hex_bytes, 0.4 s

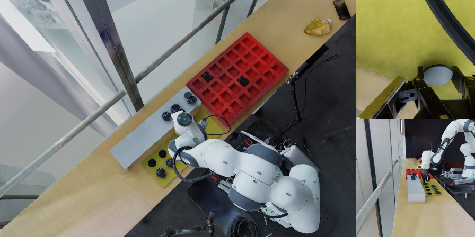R 36 1442 314, 1 100 0, -38 0 -92, 44. Camera 1466, 1 96 28, 100 -1 0

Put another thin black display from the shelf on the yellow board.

7F37FE80C8008008003FC
